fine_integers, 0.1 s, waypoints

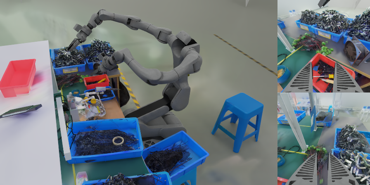R 778 -483 261, 76 13 -64, 17 -99 0, 34. L 626 -244 135, 42 -64 -64, -85 -53 -3, 70. Camera 886 1480 1111, -28 -77 -56, -94 34 0
77781,-48280,26072,-27688,-2370,-13062,3385,62644,-24383,13510,22136,-12492,10605,7040

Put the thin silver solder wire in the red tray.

77793,-48253,25999,-27748,-2233,-12966,3350,62509,-24039,15275,22190,-12505,10643,7165
